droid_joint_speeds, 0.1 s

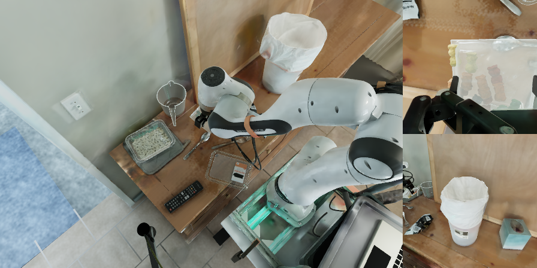R joints 16 -22 -1 -151 -12 134 13, 415 83 151, 14 -11 -98, -16 98 -13, 87. Camera 9 447 1073, 36 -28 -89, -64 -76 -2

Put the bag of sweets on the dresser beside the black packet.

[-0.17, -0.09, 0.00, -0.09, -0.03, 0.01, 0.21, 0.00]
